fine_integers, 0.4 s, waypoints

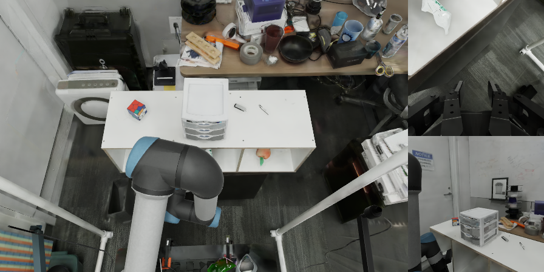R 477 -35 -185, 18 -27 -95, -66 -75 9, 36. Camera 89 -74 1116, 45 1 -89, 0 -100 -1
47659,-3532,-18463,27401,-10165,3927,3571

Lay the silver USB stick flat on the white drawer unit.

52092,-12927,-5953,26074,-17031,3775,3567
